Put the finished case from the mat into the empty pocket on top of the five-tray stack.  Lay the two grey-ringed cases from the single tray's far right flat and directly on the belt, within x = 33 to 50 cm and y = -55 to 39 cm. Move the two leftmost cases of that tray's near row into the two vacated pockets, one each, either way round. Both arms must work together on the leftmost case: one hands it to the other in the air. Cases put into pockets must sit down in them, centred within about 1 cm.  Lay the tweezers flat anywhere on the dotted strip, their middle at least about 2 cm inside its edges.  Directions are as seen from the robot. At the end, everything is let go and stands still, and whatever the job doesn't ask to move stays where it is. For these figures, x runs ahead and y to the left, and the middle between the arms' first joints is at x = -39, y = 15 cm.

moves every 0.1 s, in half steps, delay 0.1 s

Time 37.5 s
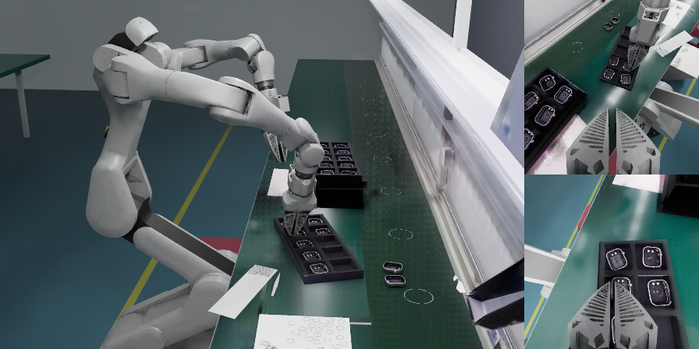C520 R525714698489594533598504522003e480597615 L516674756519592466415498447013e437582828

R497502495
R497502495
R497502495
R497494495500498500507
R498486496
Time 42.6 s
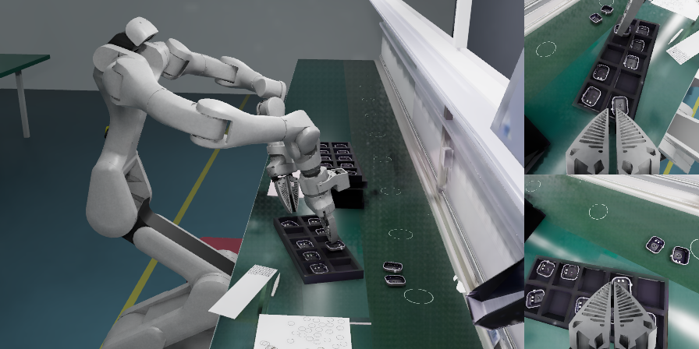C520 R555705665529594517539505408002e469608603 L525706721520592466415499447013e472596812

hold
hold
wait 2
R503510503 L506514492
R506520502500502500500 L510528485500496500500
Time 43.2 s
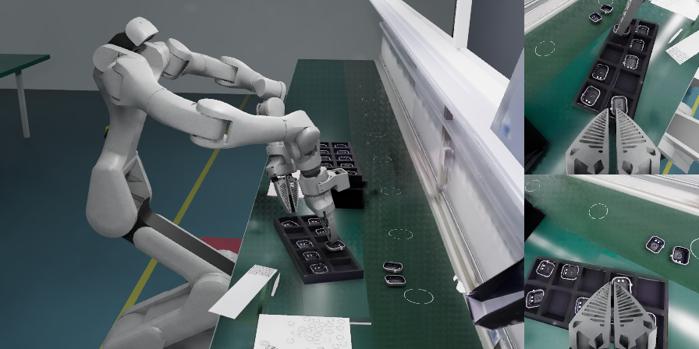C520 R555706665530594517539504408002e469609603 L525707720519592466415498447013e473597812

R503532503 L513534485
R502540501 L508534488
R499534502 L508526494
R497524503 L507516495
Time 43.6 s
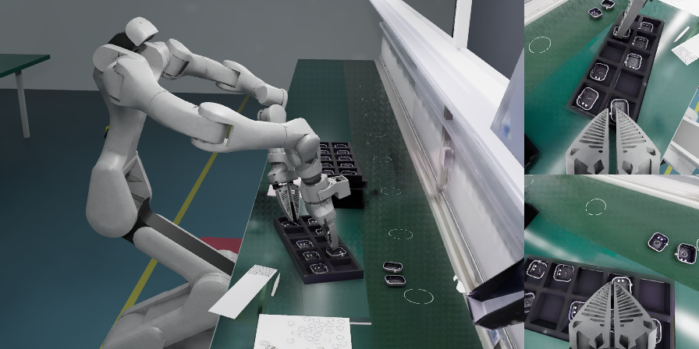C520 R556712665530594517539504408002e469611605 L526712718519592466416498445013e474599810

R499510502 L506510500e508490497
R499504502 L504510501e507488498
L517498501501500496495
L512500502500500497495
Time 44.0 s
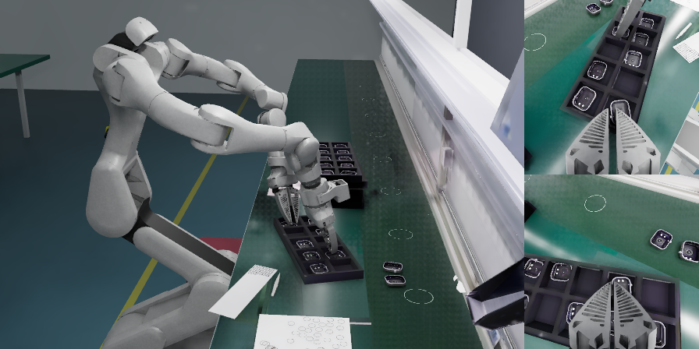C520 R555714665530594517539505408002e469612605 L526715717519592466416498446012e476599809

L509504502500500497495
L507504504
L505506504501500498495
L503504505
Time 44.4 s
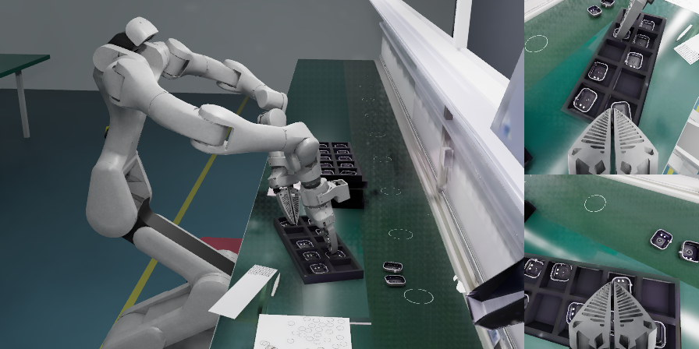C520 R555714665530594517539505408002e469612605 L527715717520592466416498446003e476599809

L503504505
L503504505
L503504505
L505496504501500498507
L503488505
L503480505e504478501
L502476501e506476502
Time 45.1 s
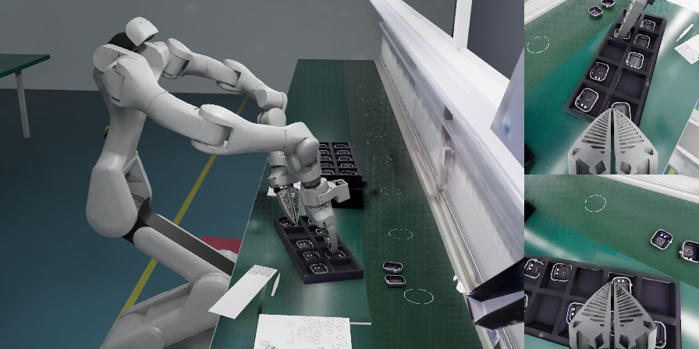C520 R555714666530594517539505408002e469612605 L526714718520592467416498446002e476598809

L510470498
L504478498
L502484501
L502486501
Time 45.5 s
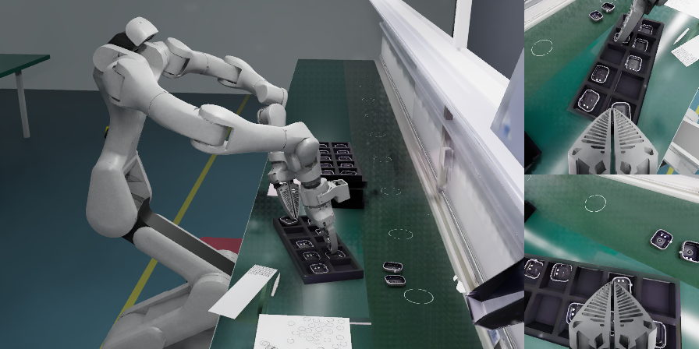C520 R555714666530594517539505408002e469612605 L527710718520592466416499446002e476595810

L502486501
L500486500
L500488500
L500492500e505484497
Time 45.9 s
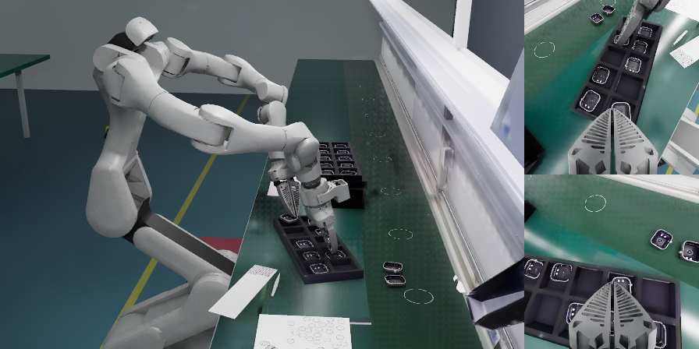C520 R555714666530594517539505408002e469612605 L527708718521592466416499445002e476594810

L500494500e505486497
L508490497
L505494497
L503496497
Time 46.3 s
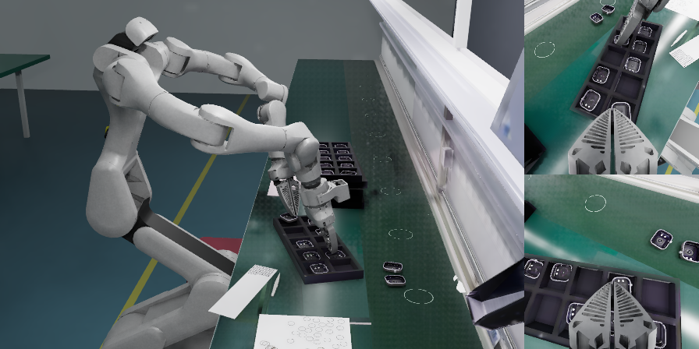C520 R555714666530594517539505408002e469612605 L527708718520592467416499446002e476593810

L501496498
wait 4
R500500500500500500514 L504494493500510497500
R500498500500500500507 L506488487498520496500
R500496500 L512486492499522492500
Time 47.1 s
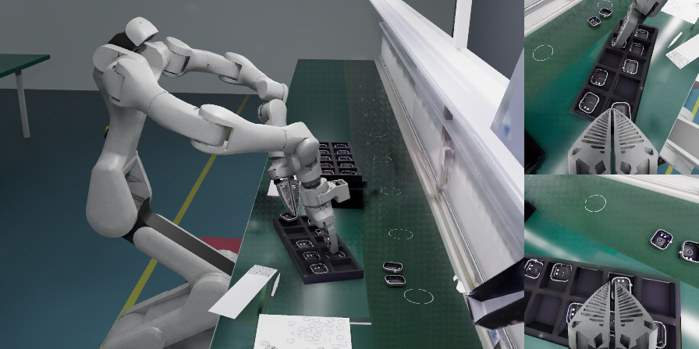C520 R555714666530594517539505408011e469612605 L527706716519591464413499451002e476592810

R500492500 L511486493499522492500
R499466502500500500505 L512486492499522492500
R502440501501500498506 L515486489499522492500
R490436515501486490507 L515486489499522492500
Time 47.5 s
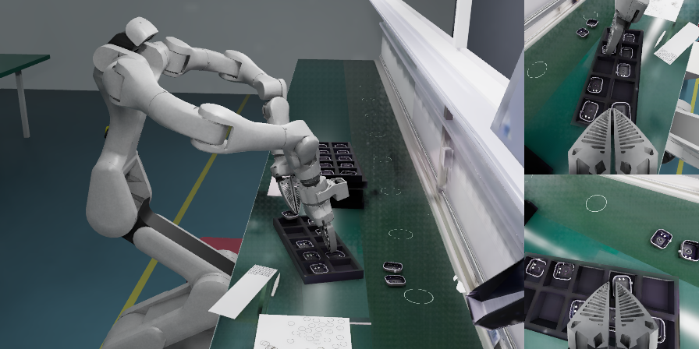C520 R554711666529594517539505408011e469611604 L528704714517590460407502464002e476590810

R469448527499474486500 L515484489499522492500
R456454536500468484500 L515482489499522492500
R456452536500466484500 L515484489499522492500
R455452535501466483500 L516484487498522490500
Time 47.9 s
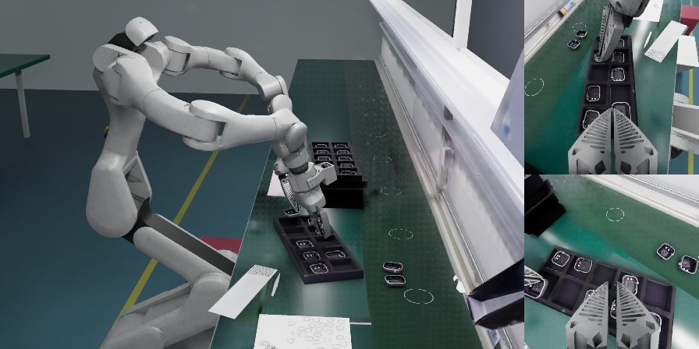C520 R547700673534591523557499418016e464607597 L530700710514589456402506481002e477587810

R455454535500468482500e466500469 L518484489498522490500
R453454536500468484500e468502473 L518484491499522492500
R445466537500468487500 L518484491501522490500
R446464535499468486500 L518484489499522489500
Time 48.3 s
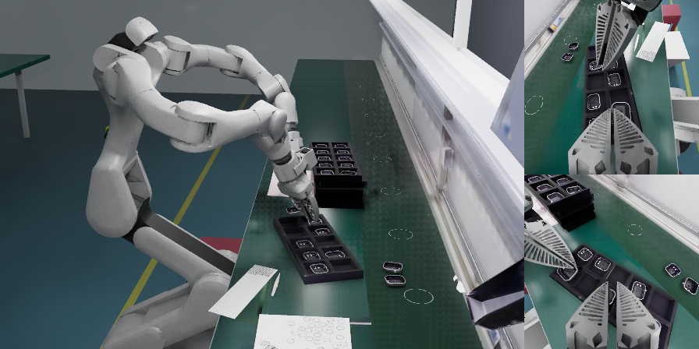C520 R539692679539587531572492431016e459606591 L531698708512588453401510494002e477586810

R449460535500468484500 L515486489498522490500
R452456535500466484500 L516486490499522492500
R453458534500468484500 L516486490499522492500
R471474522501480490500 L514492493500514494500
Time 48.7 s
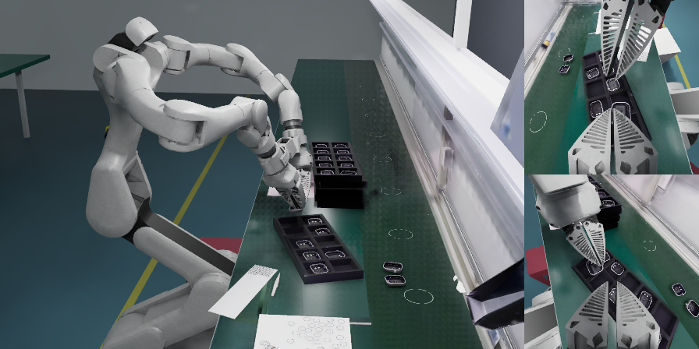C520 R530685687540583539585483450016e453605587 L533695705509586450402516510002e478584809

R474478518499484492500 L511494496500512494500
R475476520499482492500 L511494496501514493500
R471476522499482492500 L510494495501514493500
R484484513500488494500 L508496497501508496500
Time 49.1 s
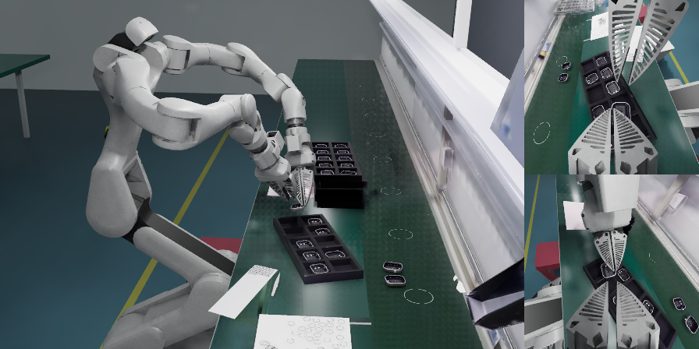C520 R524680691540580544589478461016e451603585 L534693703507586449404519519002e479584808

R490492515501490496500 L510496495501510496500
R493496518501490496500 L512494495500514494500
R490500518501490496500 L512494495500514494500
R492500512500494497500 L508498499501508496500
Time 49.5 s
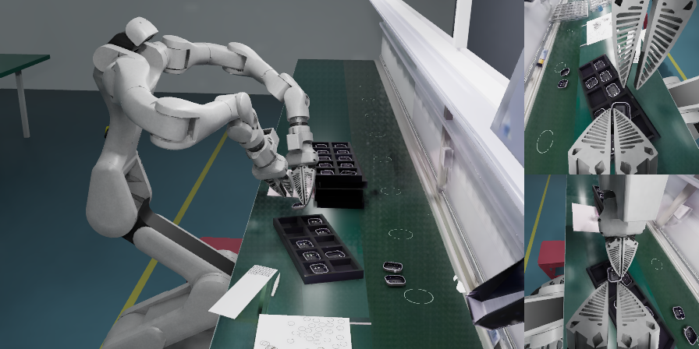C520 R522679694539579547591474467016e450603584 L535691702504585447406521526002e480583808

R495504509 L506500500501506496500
R499508507 L507500501501506496500
R502512504e505516507 L507500501501506496500
R505512504e503516508 L507500501501506496500
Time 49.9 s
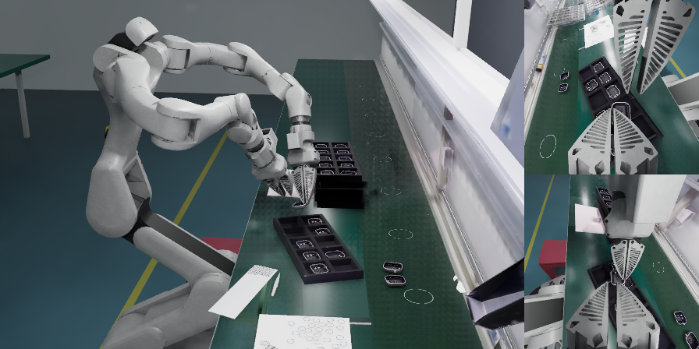C520 R522679696539578548591473469016e450603585 L536690701503585447407523530002e480583807

R500514506 L507502501503508497500
R500510506 L507502501503506497500
R503504503 L507502501e500510500
L505504504e497510503
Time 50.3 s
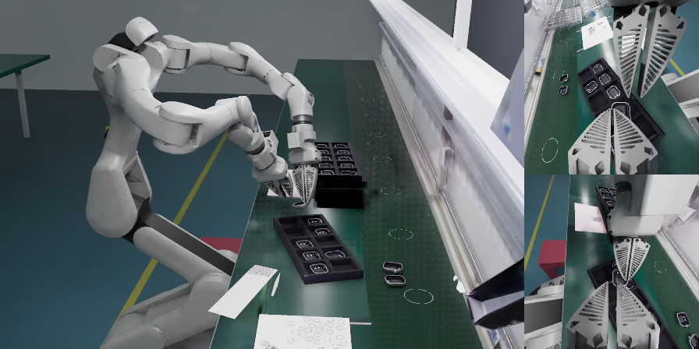C520 R522682697539579548591474469016e451606586 L537688700503584446409524534002e481583806

L498512506
L499510507
L502508507
L505504504
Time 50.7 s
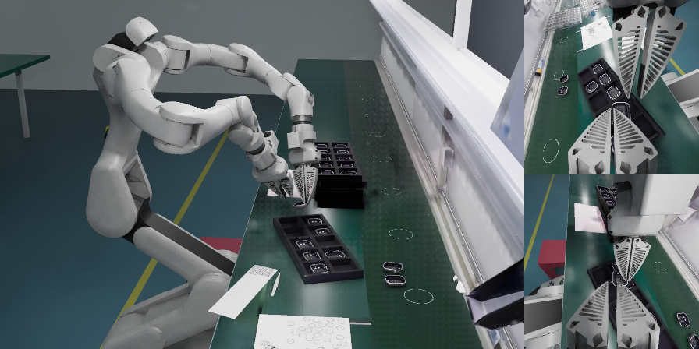C520 R522682697539579548591474469016e451606586 L536689700503585447409524534002e481584807

L503502503
L502502501
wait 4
R508514512
R515526523496500499500
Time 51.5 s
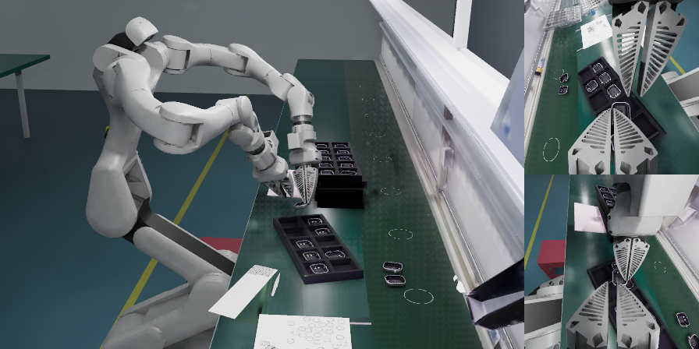C520 R523682697539579548591473469016e452606586 L537690701503585447409524534002e481584807

R511530528
R500518521
R501518514
R504520511
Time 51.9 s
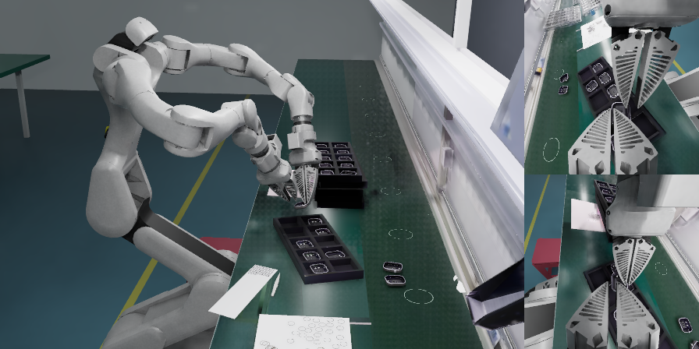C520 R526686701540579546591472470016e456609590 L537690701503585447409524534002e481584807

R504518511
R502514513
R502512510
R501510508
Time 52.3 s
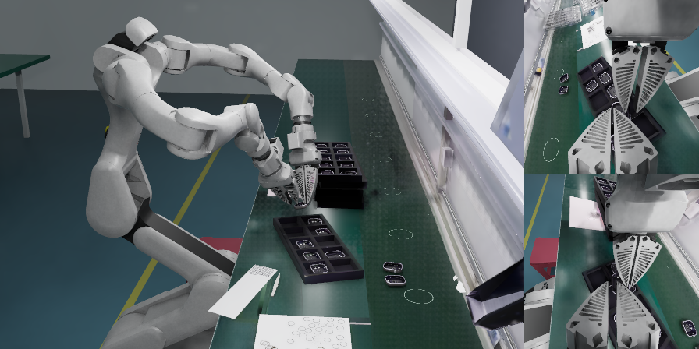C520 R527689703540579546591472470016e457610592 L537690701503585447409524534002e481584807

R502508507
R502510507
R501510508
R499506507
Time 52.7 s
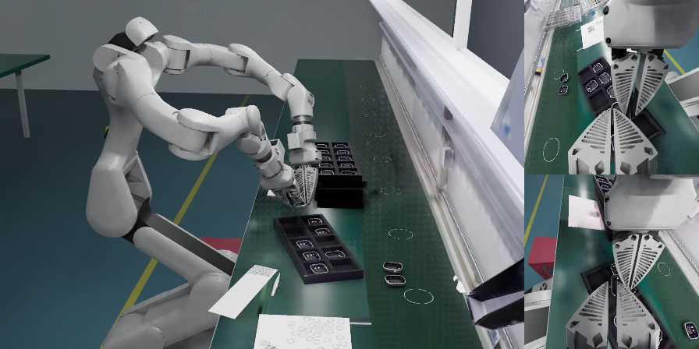C520 R528691703540579546591472470016e458611593 L537690701503585447409524534002e481584807

R499502504500500500495
R497502503500500500495
R496502502502500501494
R494502500502500501495
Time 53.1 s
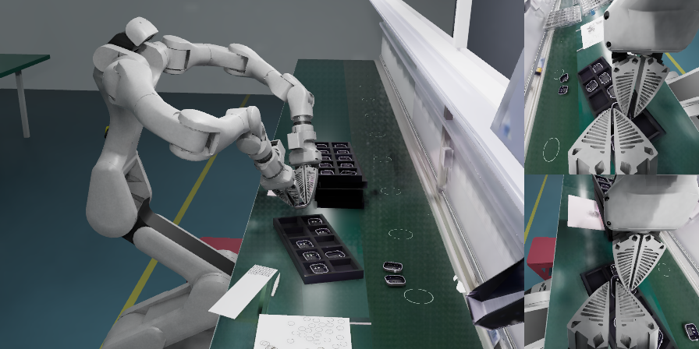C520 R528691704540579546591472469010e458612593 L537690701503585447409524534002e481584807

R494502500502500501495
R497502500
hold
hold
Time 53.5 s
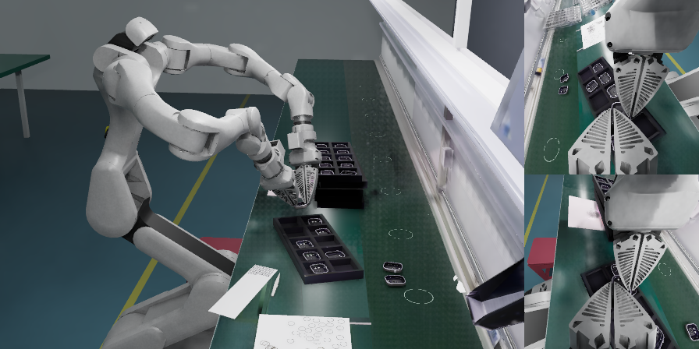C520 R528691704540579547591472469002e458612593 L537690700503585447409524534002e481584807

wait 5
L500500500500500500514
L500498500500500500512
L500496503500500500508
L499492504
L497470519
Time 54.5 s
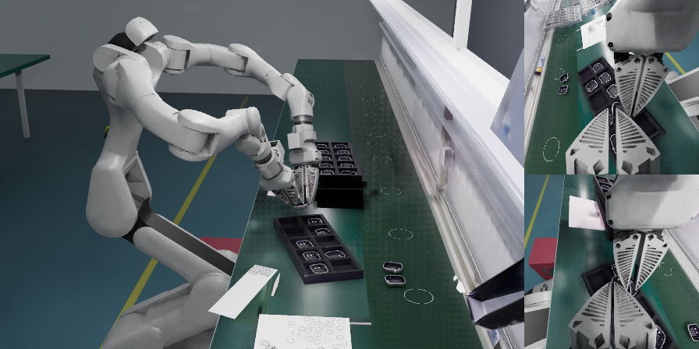C520 R528691704539579547591473469002e458612593 L537690701503585447409524534013e480584807

L497446529
R515502473503510500500 L498452533499496502526
R530504447506522502500 L497468531497492503526
R532504441507524504500 L495480527497492503515
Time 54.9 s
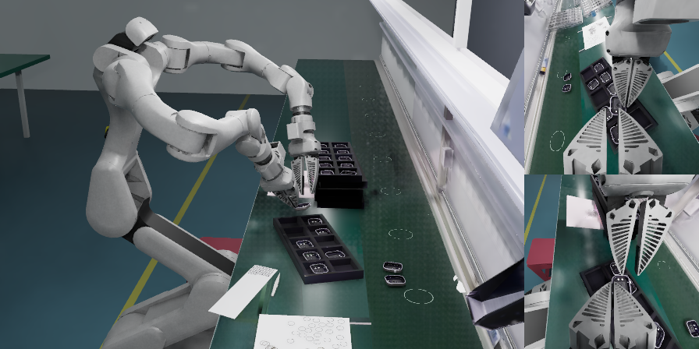C520 R530692699542579545589474463002e455612591 L536683707504585448408524532036e476580811

R533506439509524502500 L495478525497492503500
R536506436509528502500 L494478526499492504500
R533506439509526502500 L495480525499494504500
R533506439509524502500 L495480525497494503500
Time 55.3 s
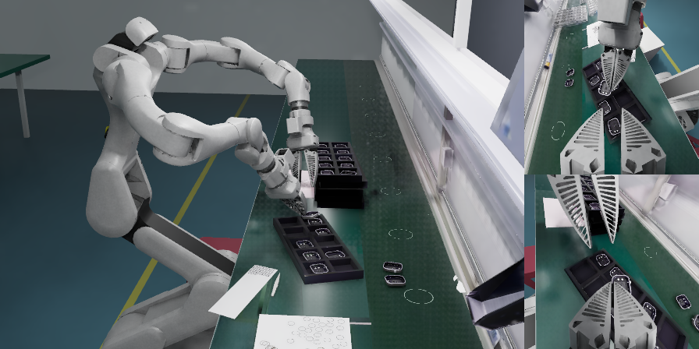C520 R535693689547577543583478449002e449612587 L536680712505585448407522528038e472579815

R537506435510526503500 L494478526497492503500
R536504439507524504500e471512491 L493478523497492503500
R535504438507526504500e472512492 L493478523499492504500
R525520434509526505500 L494478526499492504500
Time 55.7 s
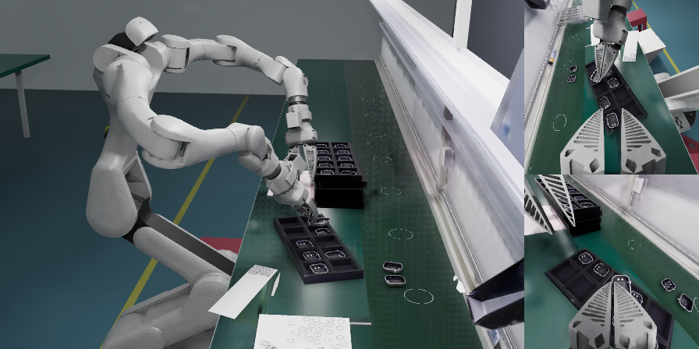C520 R543694677552576539574483435002e443613584 L535677718506585448405521523038e468577818

R529512438507524504500 L495480525497492503500
R535506438509526502500 L495480525497492503500
R536504436509526502500 L494478526498492506500
R532506438507524501500 L493480523497492503500
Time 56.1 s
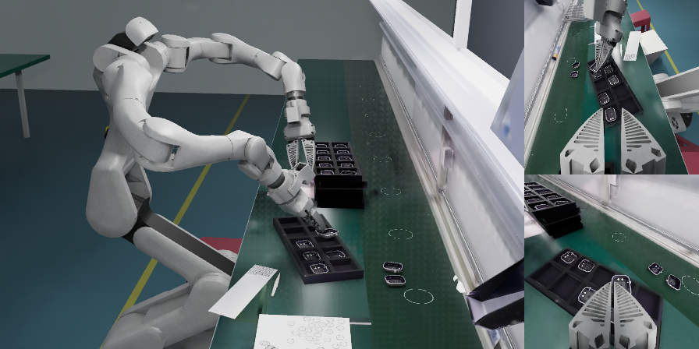C520 R548697665556575535562490422002e439614583 L535675724507585448404519518038e463575820

R535504438507524501500 L495482522497492503500e476502513
R533504439509524502500 L494482519497494503500
R531504445506522502500 L483498517499496507500
R521502466504514501500e496512502 L488496508
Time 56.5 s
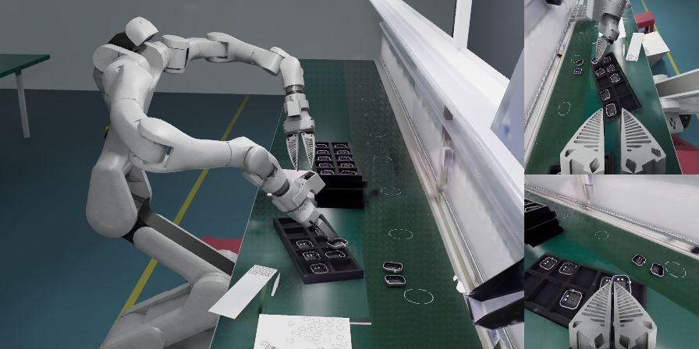C520 R553698653560575529549495413002e436614582 L535671729509585448403518514038e459575822

R518504476504510501500e496514505 L494494500
R504522480503510503500 L495494496
R506520484503508503500 L497494495
R512508486504508501500 L497494495
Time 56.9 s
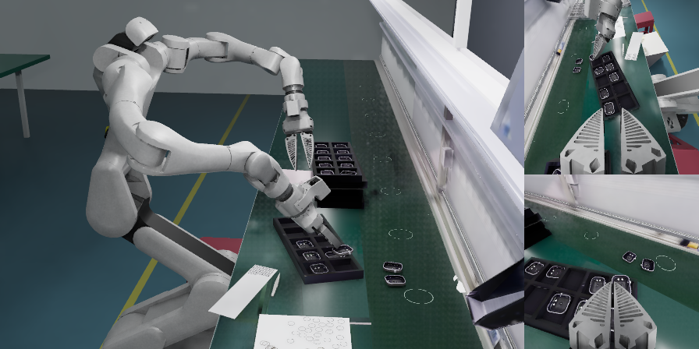C520 R557701647562575525541497409002e436616582 L534671730508585448402517513038e459575823

R509504492503506500500 L497494495
R506504500 L498496496
R504506501
R504508498
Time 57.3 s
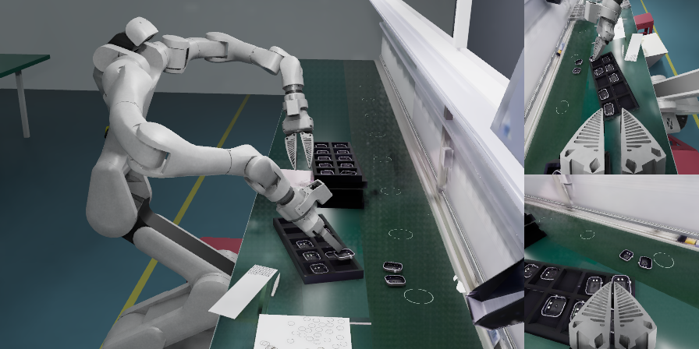C520 R557702646562574525539499408002e435616582 L534671729508585448402517513038e458575823

R503510500
R500512503
R500512503
R500506503
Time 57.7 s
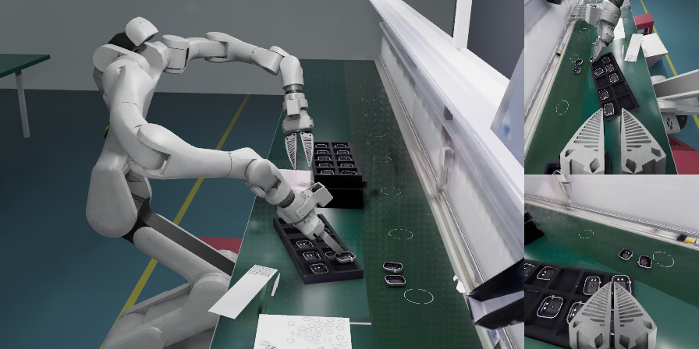C520 R558704645562574524538498408002e435617583 L534671729508585448402517513038e458575823

R500502503
R500500503
R500500503
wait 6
R499510502
R496520502
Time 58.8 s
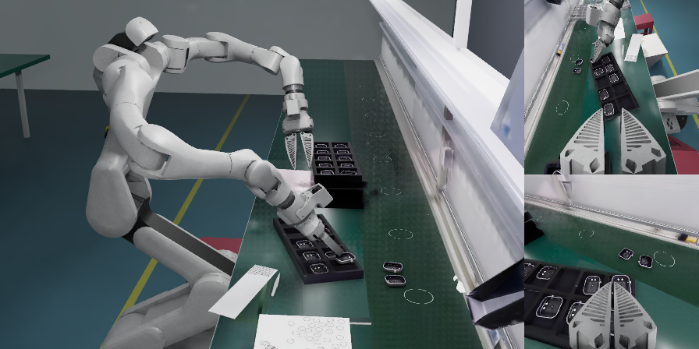C520 R558705645563574525539498408002e435618583 L534671729508585448402517513038e458575823

R496526502
R499524502
R499520502
R499514502
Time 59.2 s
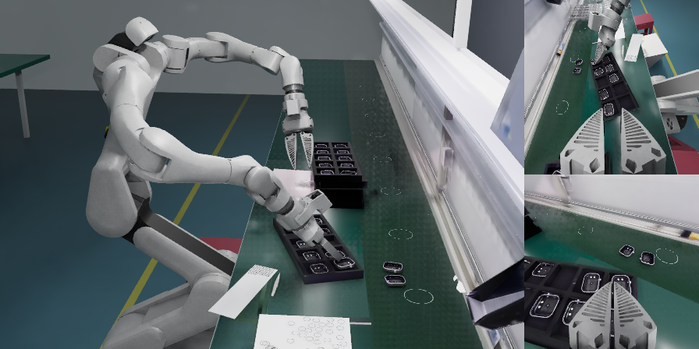C520 R558709645562574525539498408002e435619584 L534671729508585448402517513038e458575823

R499512502
R500508500
R500508500
R500510500
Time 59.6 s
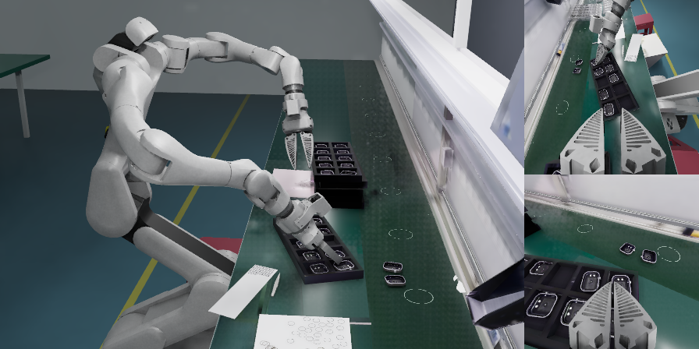C520 R557711646562574525539498408002e435620584 L534671729508585448402517513038e458575823

R499512502
R500508500
hold
hold
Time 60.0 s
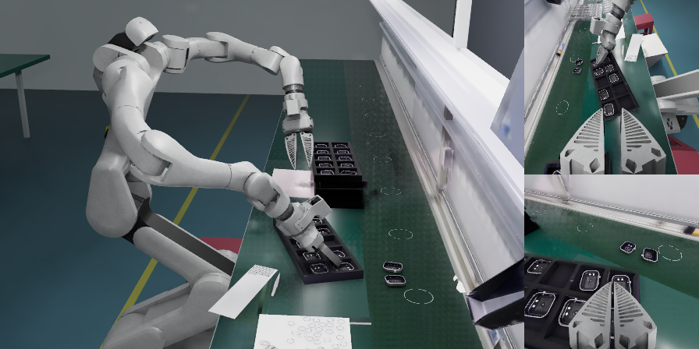C520 R557713646562574525539498408002e435621585 L534671729508585448402517513038e459575823

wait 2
R500500500502500501508
R500498500502500501508
R500494500500500500506
R500490503
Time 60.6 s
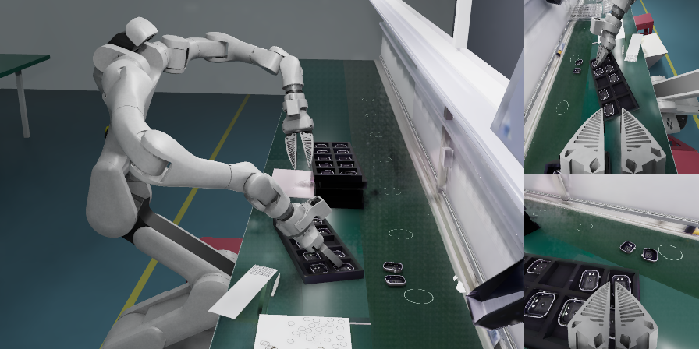C520 R557713646562574525539499408008e435621585 L534671729508585448402517513038e459575823

R502466501500500500506
R502442501500502500506
R486448485493488505511
R465470473487474510508
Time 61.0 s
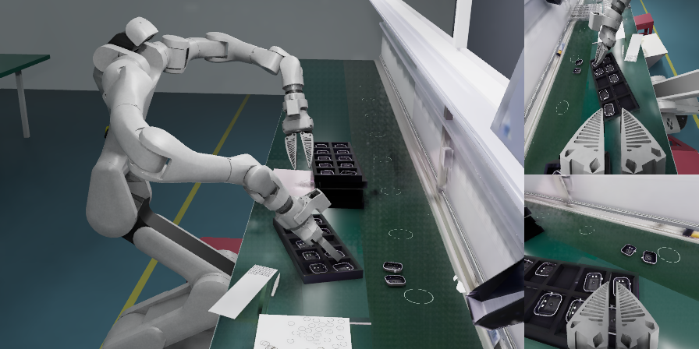C520 R555708647560575526540499409014e435618583 L534671729508585448402517513038e459575823

R456480462482470511505
R450484466481470513500
R452484467481470513500
R454484468484470513500
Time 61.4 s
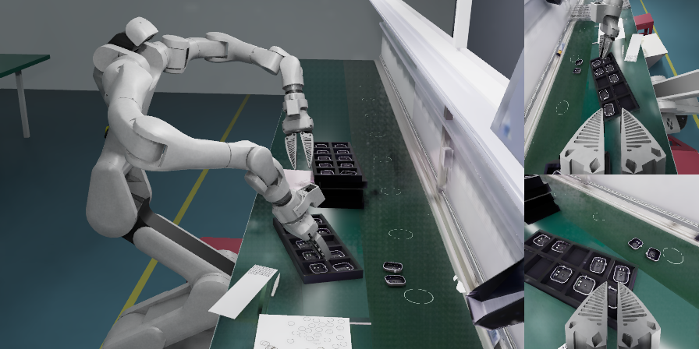C520 R546705641548583528559493420020e435612580 L534671729508585448402517513038e459575823

R452484467484470513500e500486494
R452484467484470513500e501488496
R444492470484470515500
R445490472483470514500
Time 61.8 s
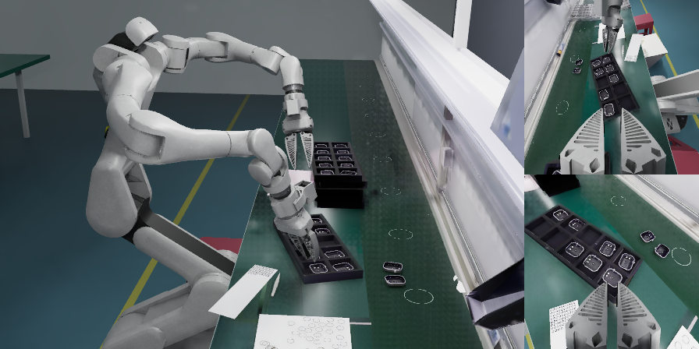C520 R534704634531591527578492438020e435608579 L534671729508585448402517513038e459575823

R454482471484468513500
R454482471484468513500
R457480471485470511500
R455480475485470511500
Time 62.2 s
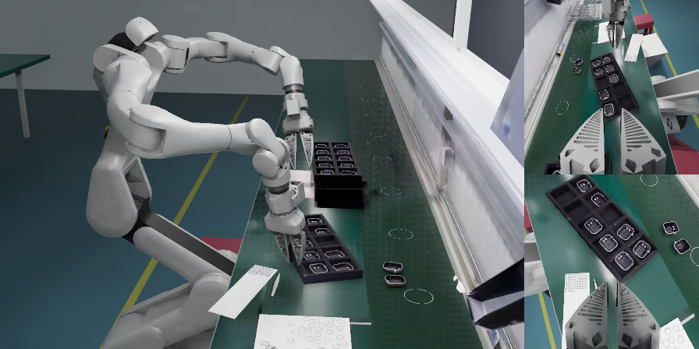C520 R523702628516597521591494458020e436605579 L534671729508585448402517513038e459575823

R458482475485472511500
R466484481487476510500
R476486488492482506500
R482496493493484505500
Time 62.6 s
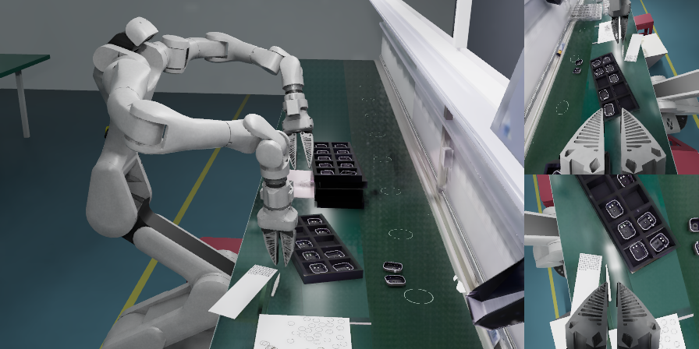C520 R515701624507599514596497473020e436603578 L534671729508585448402517513038e459575823

R485504490495488503500
R488506495496490505500
R494502498497494503500
R500504500
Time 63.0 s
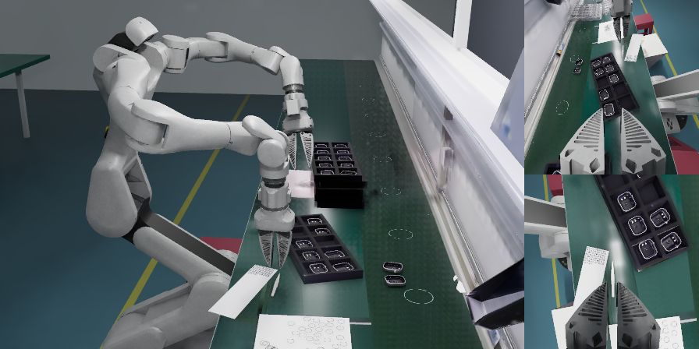C520 R512702622502599510598500482020e437603578 L534671729508585448402517513038e459575823

R502506501
R502510501
R502512501
R500512500
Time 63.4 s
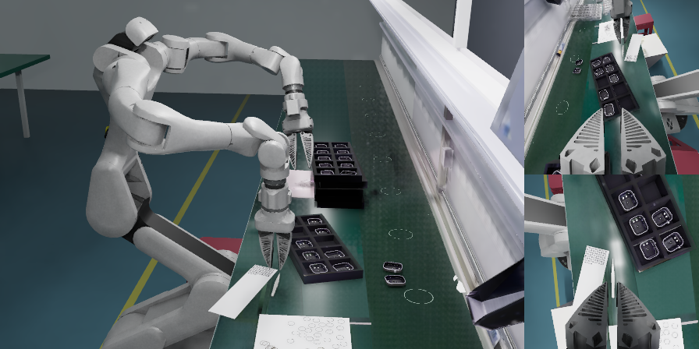C520 R512704623502599510598500482020e437603579 L534671729508585448402517513038e459575823

R500510500
R500506500
hold
hold
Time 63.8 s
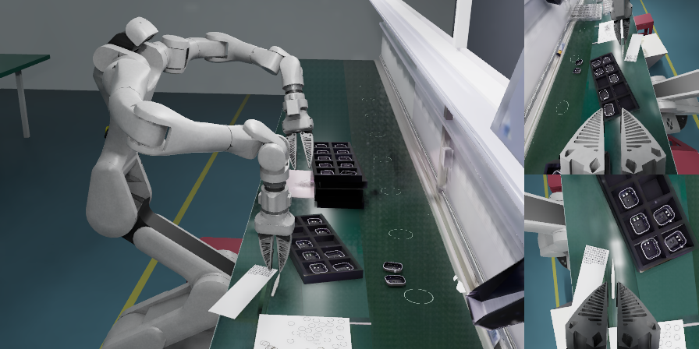C520 R512705623502599510598500482020e437604579 L534671729508585448402517513038e459575823

hold
R502526504
R502550507
R495558509
R495552509
R496530507
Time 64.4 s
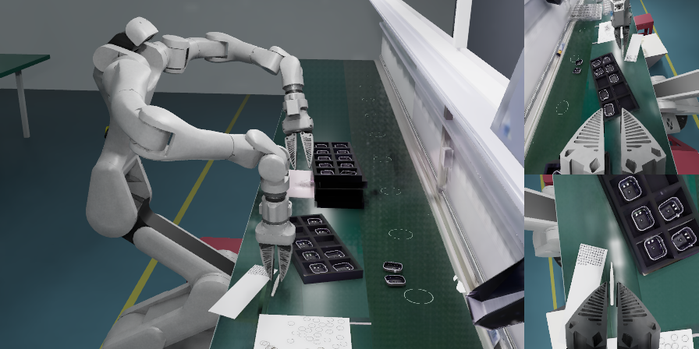C520 R512713623503599510598499482020e438607580 L534671729508585448402517513038e459575823

R496516505
R500510503
R499510502
R497506503
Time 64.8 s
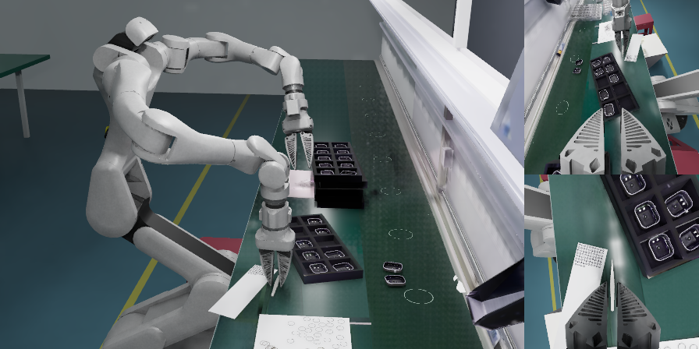C520 R512717624502599510598499482020e439608581 L534671729508585448402517513038e459575823

R497504503500498500495
R499502502500498500495
R499500502500500500493
R497498500500500500494
